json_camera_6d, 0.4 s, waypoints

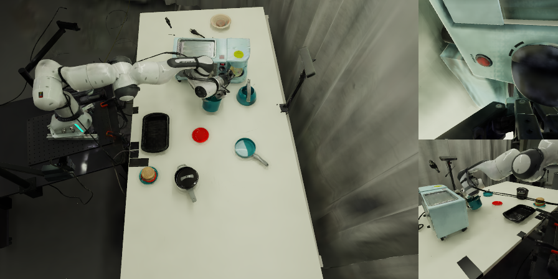R 145 -390 1696, 55 -41 72, 27 -73 -62, 3. Camera 1403, -1 -45 -89
{"arm": {"position": [0.145, -0.390, 1.696], "rotation": [-0.789, -0.540, 0.293, 0.271, -0.733, -0.624], "gripper": 0.003}}

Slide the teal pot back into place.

{"arm": {"position": [0.143, -0.392, 1.699], "rotation": [-0.792, -0.543, 0.278, 0.282, -0.730, -0.622], "gripper": 0.000}}
